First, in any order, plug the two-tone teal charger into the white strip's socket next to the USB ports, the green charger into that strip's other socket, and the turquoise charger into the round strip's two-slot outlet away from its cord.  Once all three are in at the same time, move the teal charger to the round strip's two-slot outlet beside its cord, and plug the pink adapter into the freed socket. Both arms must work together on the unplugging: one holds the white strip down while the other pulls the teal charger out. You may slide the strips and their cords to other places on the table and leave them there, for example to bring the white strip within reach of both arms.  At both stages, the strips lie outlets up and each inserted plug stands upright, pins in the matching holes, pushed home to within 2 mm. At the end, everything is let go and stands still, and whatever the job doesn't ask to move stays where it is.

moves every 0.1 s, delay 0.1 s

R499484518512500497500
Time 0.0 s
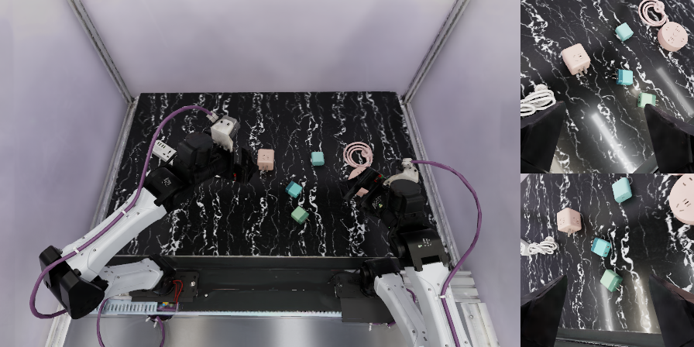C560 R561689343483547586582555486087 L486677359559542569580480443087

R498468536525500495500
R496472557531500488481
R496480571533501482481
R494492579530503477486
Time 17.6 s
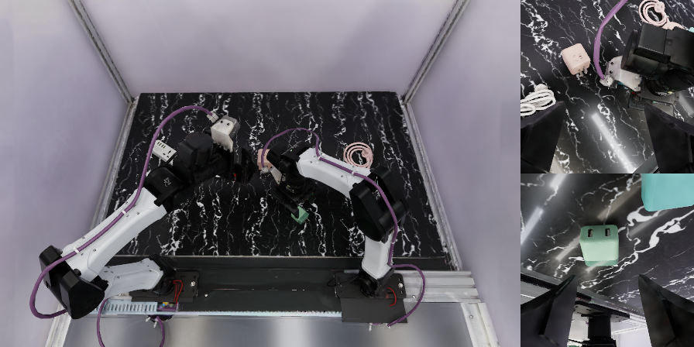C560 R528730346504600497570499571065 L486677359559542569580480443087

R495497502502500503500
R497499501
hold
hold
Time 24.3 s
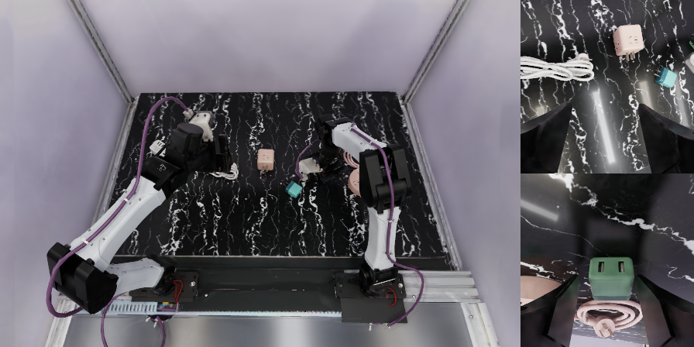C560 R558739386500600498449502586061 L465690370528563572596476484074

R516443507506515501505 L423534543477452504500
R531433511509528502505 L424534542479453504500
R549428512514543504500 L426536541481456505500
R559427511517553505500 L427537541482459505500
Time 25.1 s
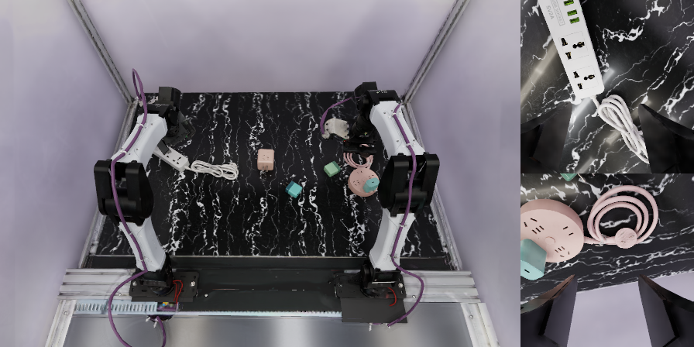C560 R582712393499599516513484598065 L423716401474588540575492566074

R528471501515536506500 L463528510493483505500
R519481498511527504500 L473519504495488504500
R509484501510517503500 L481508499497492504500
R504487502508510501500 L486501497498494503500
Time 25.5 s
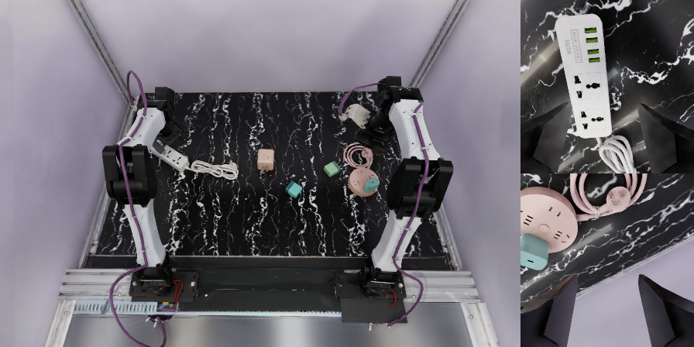C560 R592707391501597523545479587065 L414727407467589530565498576074

R502487504508506500500 L488498497498495503500
R502485505508504500500 L489497497498496503500
R502485505508504500500 L489498497498496503500
R502485505508503500500 L489500495497496503500
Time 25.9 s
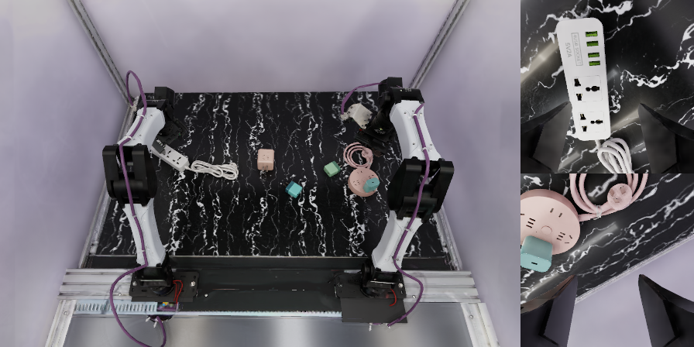C560 R592707391501597523549480584065 L413727407466589530564498577074

R502486504507503500500 L490501495497497503500
R502491503505502500500 L493501496498498502500
R501497503 L497500497
R501502502
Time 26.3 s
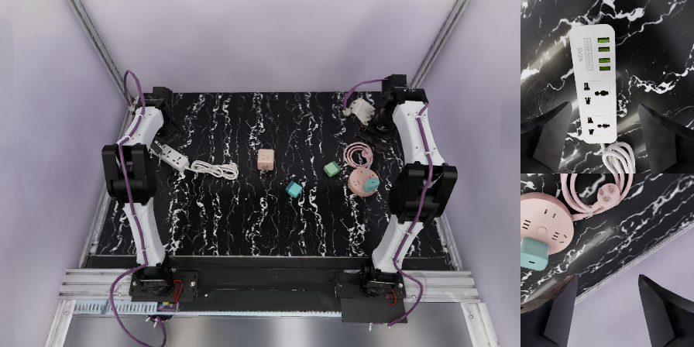C560 R592703392502595530552474581065 L411727406463589527562501579074

R500504500
R500504500
R500504500
R500503500
R500503500
R500503500
R500503500
R500503500
R500503500
R500503500 L501508494500497500500
R500503500 L502516488500495500500
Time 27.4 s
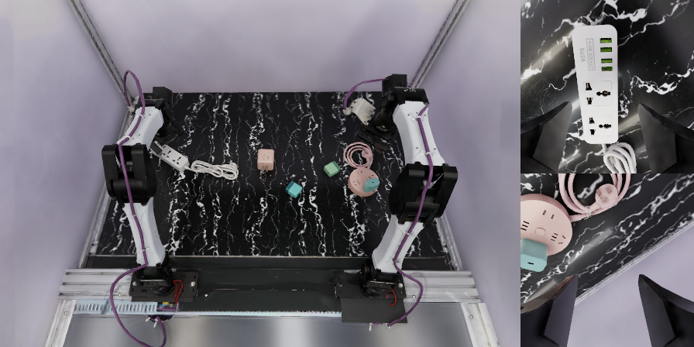C560 R592703392502595530552473581065 L410727406463589527561502579074

R500502500 L502525488500495500500
L501526493502497500500
L501514504505498501500
L501508508506499501500
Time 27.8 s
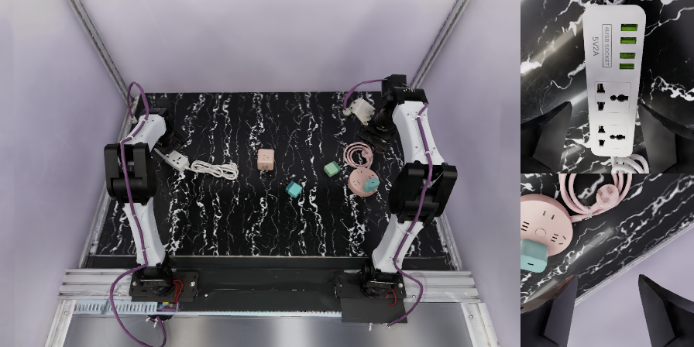C560 R592704392502596529552474581065 L410737400463590521558505581074

L501501509506499501500
L501500506504500501500
L501500503
L501499502
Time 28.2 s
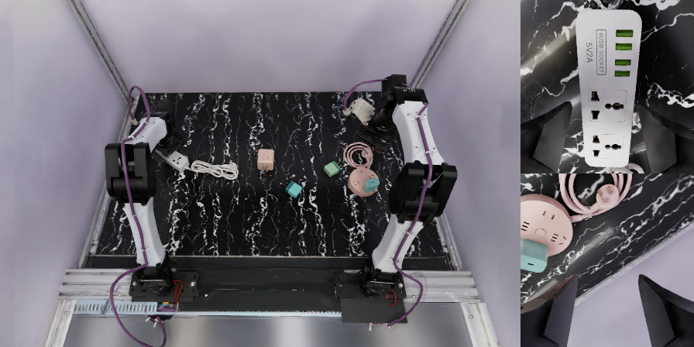C560 R592704392502596529552474581065 L410738402462590524557502582074

L501499501
hold
L501498500
L501497500
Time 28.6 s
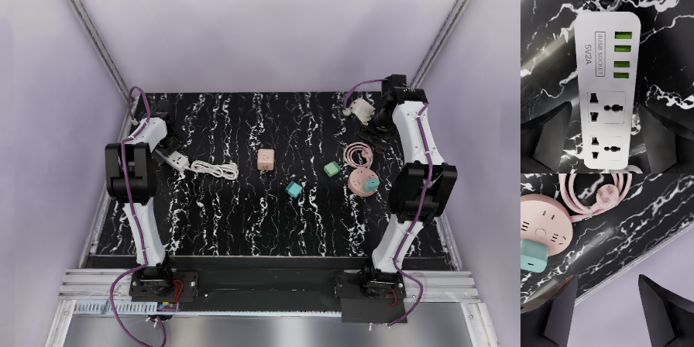C560 R592704392502596529552474581065 L410739402462589524557502582074

L501497501
L500497501
L501497501
L501497501
L501497501
L501497501501500500460
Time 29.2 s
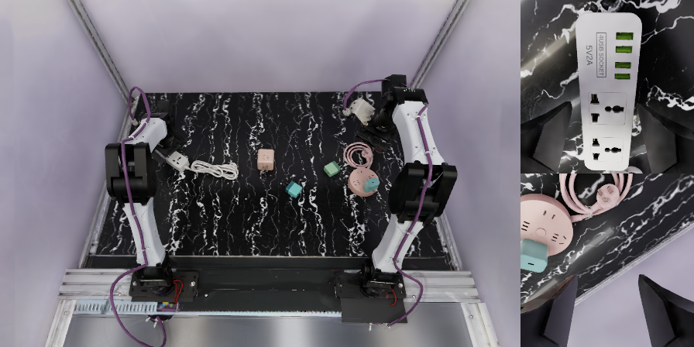C560 R592704392502596529552474581065 L410739402462589524557502582074

L501497500501500500460
L501497500501500500470
L500500500500500500484
L505500491500501500484
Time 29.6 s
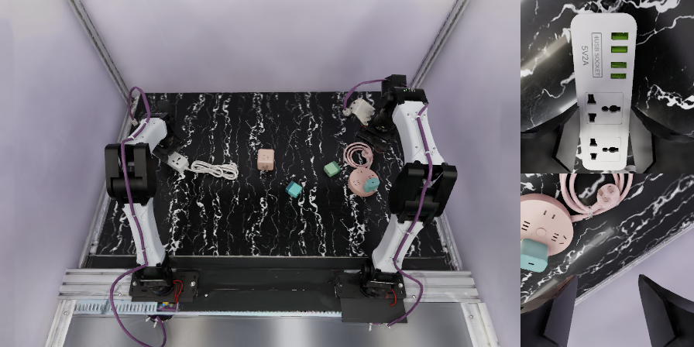C560 R592704392502596529552474581065 L410739402462589525557502582049

L510500482501501500484
L517501469500503500490
L522501461500504500490
L526501461500504499490
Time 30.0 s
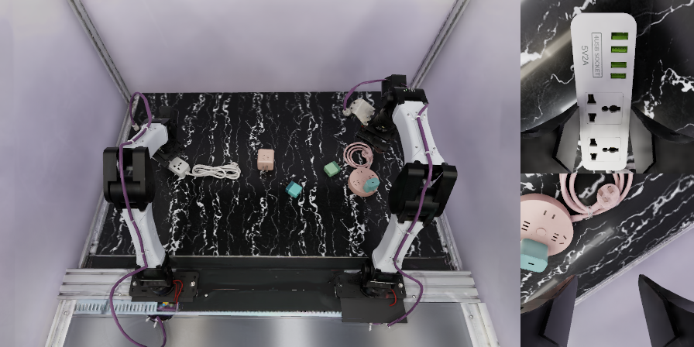C560 R592704392502596529552474581065 L413739395462589525558502581049

L527501462501504499490
L528501465501504499490
L529501466502503500490
L530501467502503500490
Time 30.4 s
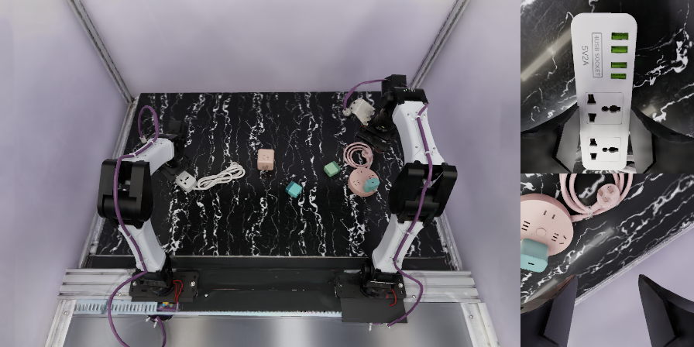C560 R592704392502596529552474581065 L422738381463589526563503578049

L531501467502503500490
L532501468501503500490
L533502468500502500490
L535503469500502500490
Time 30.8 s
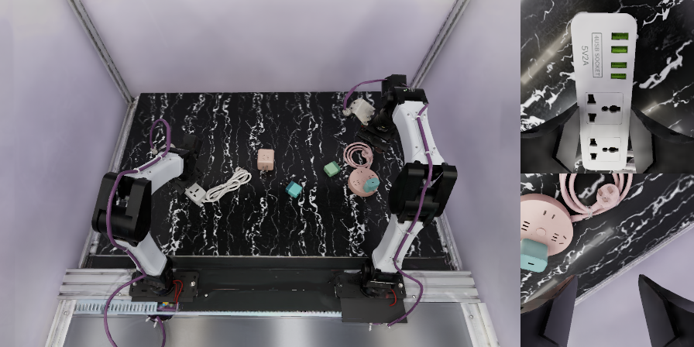C560 R592704392502596529552474581065 L433738371465588531567501574049

L535504466498502500490
L535504466
L535504466497501501490
L535504468497500502490
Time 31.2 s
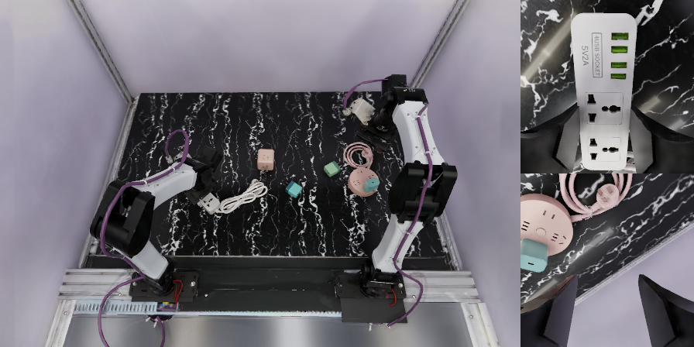C560 R593704392502596529552474581065 L446737362468588534571498570049

L535505468497500502490
L535504470497500503490
L536504474497500503490
L538503478497500503490
